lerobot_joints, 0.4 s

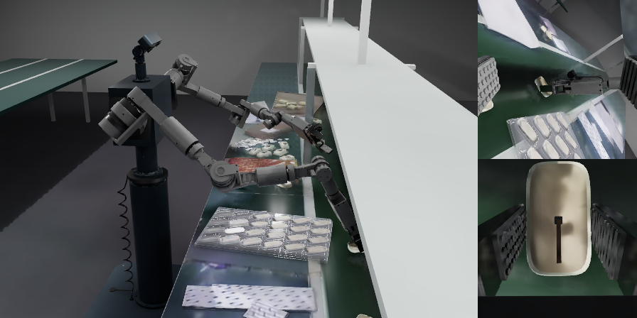R joints -42 68 84 -52 42 70 -6, 753 -361 37, 45 11 -88, 24 -97 0, 43. L joints 32 73 -37 -76 -35 7 -79, 662 18 247, 55 -83 -13, -46 -43 78, 79. Camera 504 -1776 834, -9 93 -34, 99 10 0
{"right_j1.pos": -42.4, "right_j2.pos": 67.8, "right_j3.pos": 83.5, "right_j4.pos": -52.1, "right_j5.pos": 41.9, "right_j6.pos": 70.0, "right_j7.pos": -6.3, "right_grip.pos": 54, "left_j1.pos": 31.9, "left_j2.pos": 73.5, "left_j3.pos": -36.5, "left_j4.pos": -76.1, "left_j5.pos": -35.3, "left_j6.pos": 6.7, "left_j7.pos": -79.3, "left_grip.pos": 98}

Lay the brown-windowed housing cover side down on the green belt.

{"right_j1.pos": -42.4, "right_j2.pos": 68.1, "right_j3.pos": 83.6, "right_j4.pos": -51.4, "right_j5.pos": 41.9, "right_j6.pos": 69.7, "right_j7.pos": -6.5, "right_grip.pos": 45, "left_j1.pos": 31.9, "left_j2.pos": 73.5, "left_j3.pos": -36.5, "left_j4.pos": -76.1, "left_j5.pos": -35.3, "left_j6.pos": 6.7, "left_j7.pos": -79.3, "left_grip.pos": 100}
